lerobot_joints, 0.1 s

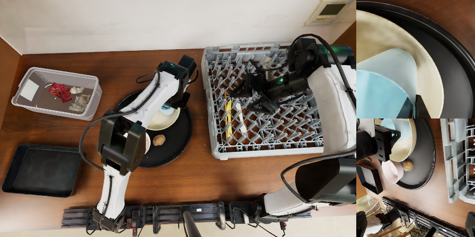R joints -8 102 101 -92 -41 4, 327 -179 266, 5 66 -75, -19 -73 -65, 91. L joints -30 131 113 -69 -6 -6, 407 33 93, 10 5 -99, -40 -91 -9, 4. Camera 69 27 794, 37 -1 -93, -4 -100 0
{"right_j1.pos": -7.7, "right_j2.pos": 102.0, "right_j3.pos": 101.3, "right_j4.pos": -91.8, "right_j5.pos": -41.1, "right_j6.pos": 3.9, "right_grip.pos": 99, "left_j1.pos": -29.8, "left_j2.pos": 130.8, "left_j3.pos": 113.1, "left_j4.pos": -68.9, "left_j5.pos": -6.1, "left_j6.pos": -6.4, "left_grip.pos": 4}

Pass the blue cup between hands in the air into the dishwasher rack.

{"right_j1.pos": -7.7, "right_j2.pos": 102.0, "right_j3.pos": 101.3, "right_j4.pos": -91.8, "right_j5.pos": -41.1, "right_j6.pos": 3.9, "right_grip.pos": 100, "left_j1.pos": -30.0, "left_j2.pos": 135.1, "left_j3.pos": 122.9, "left_j4.pos": -76.1, "left_j5.pos": -5.7, "left_j6.pos": -6.1, "left_grip.pos": 0}
